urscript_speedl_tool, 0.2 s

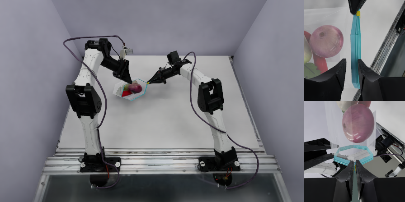R -15 708 541, -92 35 -19, 39 71 -59, 6. L -120 655 509, 77 64 -1, 51 -61 -61, 22. Camera 856, 0 86 50, 100 0 0

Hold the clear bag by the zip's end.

speedl(in_tool([-0.003, -0.001, -0.002, 0.04, 0.01, 0.01]), a=5) # right
rq_move(255) # right
speedl(in_tool([0.000, 0.000, 0.000, 0.00, 0.00, 0.00]), a=5) # left
rq_move(207) # left
